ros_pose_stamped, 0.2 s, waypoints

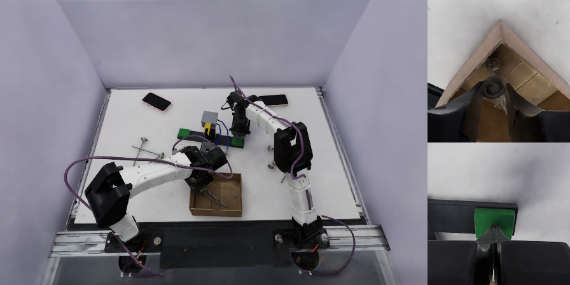R 425 -105 42, 26 -3 -97, -17 -99 -2, 0. L 183 61 82, 29 13 -95, 62 -78 8, 31. Camera -158 15 926, 53 -1 -85, -2 -100 0
right_pose: {position: {x: 0.4248, y: -0.1050, z: 0.0417}, orientation: {x: 0.988, y: -0.085, z: 0.132, w: 0.003}}
right_gripper: {position: 0.0000}
left_pose: {position: {x: 0.1833, y: 0.0612, z: 0.0822}, orientation: {x: -0.930, y: -0.331, z: -0.160, w: 0.015}}
left_gripper: {position: 0.0309}

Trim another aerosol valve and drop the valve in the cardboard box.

right_pose: {position: {x: 0.4249, y: -0.1050, z: 0.0306}, orientation: {x: 0.988, y: -0.085, z: 0.128, w: 0.006}}
left_pose: {position: {x: 0.1892, y: 0.0543, z: 0.0872}, orientation: {x: -0.925, y: -0.343, z: -0.164, w: -0.007}}
left_gripper: {position: 0.0452}
